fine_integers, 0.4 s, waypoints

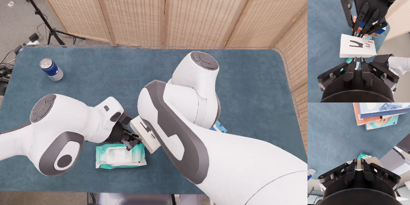R 442 -2 189, -22 28 -93, -81 -59 2, 14. L 370 67 199, 2 -53 -85, -65 -65 40, 14. Camera 262 -13 864, 35 5 -94, 13 -99 0
44189,-179,18924,-26261,13441,4971,1398,36954,6745,19897,24507,-8911,2802,1432

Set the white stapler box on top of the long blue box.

46155,-10539,22432,-26076,13055,5232,1406,40818,-5174,23193,24605,-8707,2927,1446
